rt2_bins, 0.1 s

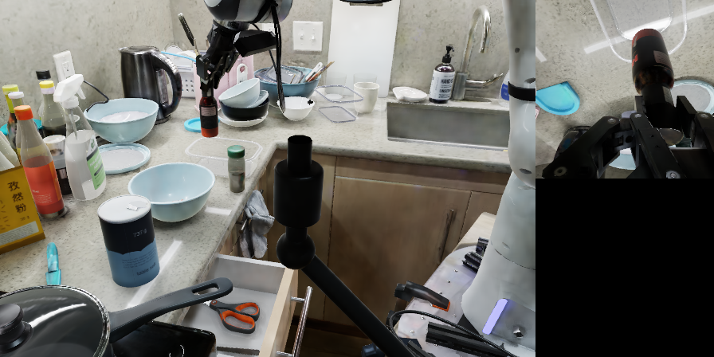R 745 -50 229, 41 6 -91, -12 99 1, 33. Camera -28 641 523, 57 -67 -48, -76 -65 0

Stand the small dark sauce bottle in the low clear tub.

0 128 128 114 128 128 128 254
